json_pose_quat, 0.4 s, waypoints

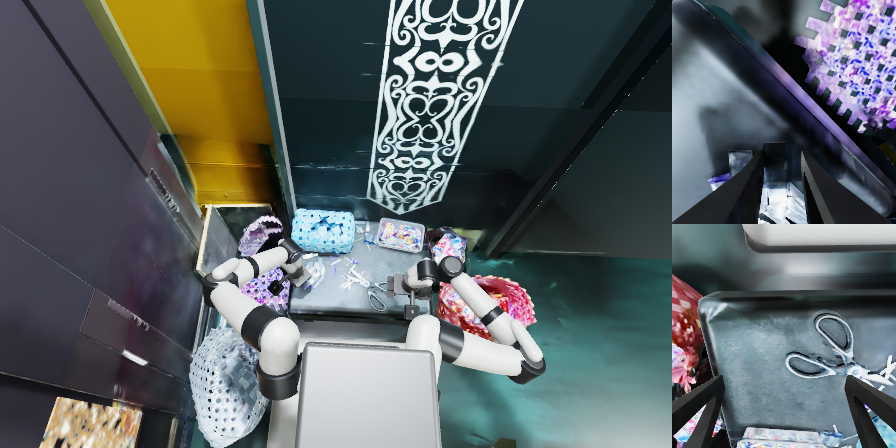R 300 -177 139, -3 3 -100, 0 100 3, 89. L 378 194 14, 0 -1 -100, 67 74 0, 27. Camera -149 21 1340, 51 3 -86, 6 -100 0
{"right": {"position": [0.300, -0.177, 0.139], "rotation": [0.016, -0.001, -1.000, -0.014], "gripper": 0.089}, "left": {"position": [0.378, 0.194, 0.014], "rotation": [0.002, 0.361, 0.932, -0.002], "gripper": 0.027}}

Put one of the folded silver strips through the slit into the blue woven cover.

{"left": {"position": [0.377, 0.194, 0.011], "rotation": [0.002, 0.363, 0.932, 0.001]}}
